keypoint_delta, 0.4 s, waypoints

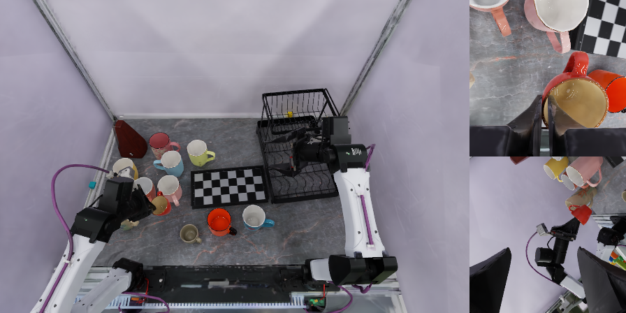R 110 622 399, -72 56 42, 18 73 -66, 73. L -277 788 295, 12 80 59, 91 -33 27, 6. Camera 981, 0 85 53, 100 0 0

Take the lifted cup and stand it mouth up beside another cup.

R500500500499496504501503498 L492560483450520482459506484
